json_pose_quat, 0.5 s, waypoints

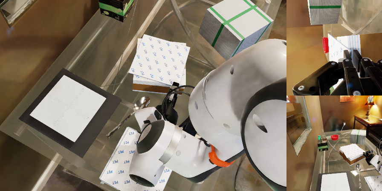R 541 41 82, 90 -37 -25, -23 9 -97, 11. Camera 151 201 801, 45 -6 -89, -3 -100 6
{"arm": {"position": [0.541, 0.041, 0.082], "rotation": [0.342, -0.440, 0.656, -0.510], "gripper": 0.011}}

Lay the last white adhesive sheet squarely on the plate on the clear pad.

{"arm": {"position": [0.540, 0.040, 0.095], "rotation": [0.342, -0.439, 0.655, -0.510], "gripper": 0.000}}
